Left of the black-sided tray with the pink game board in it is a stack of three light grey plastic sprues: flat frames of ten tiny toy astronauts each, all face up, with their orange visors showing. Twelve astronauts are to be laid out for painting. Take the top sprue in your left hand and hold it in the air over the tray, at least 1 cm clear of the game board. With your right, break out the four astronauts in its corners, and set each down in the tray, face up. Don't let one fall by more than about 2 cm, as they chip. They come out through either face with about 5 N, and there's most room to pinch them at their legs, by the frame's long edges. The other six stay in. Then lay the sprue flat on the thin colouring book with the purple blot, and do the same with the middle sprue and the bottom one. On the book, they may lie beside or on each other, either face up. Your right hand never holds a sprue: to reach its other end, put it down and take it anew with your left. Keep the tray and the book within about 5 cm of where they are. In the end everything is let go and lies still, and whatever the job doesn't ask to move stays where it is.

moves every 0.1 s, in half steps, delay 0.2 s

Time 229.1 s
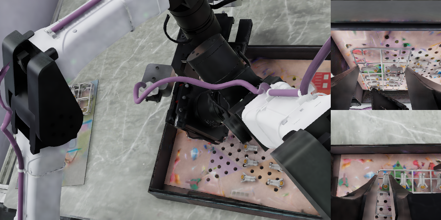C555 R439667327419555519524503597019 L453670350504600495596494474076

R483484516507502502500
R485486514505502503500
R490488509
R493490506
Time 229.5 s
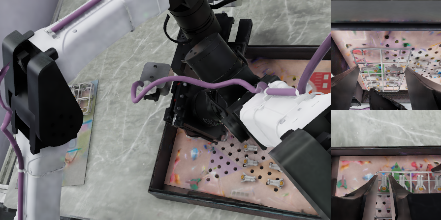C555 R438666329419555520525502597019 L453670350504600495596494474076

R497494503
R497494503
R497494503
R498496500
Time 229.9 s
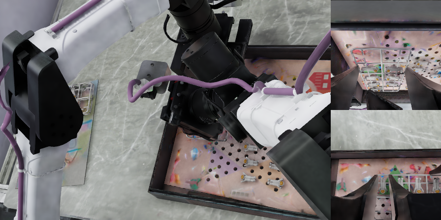C555 R437665329419554521525501597019 L453670350504600495596494474076

hold
hold
hold
hold
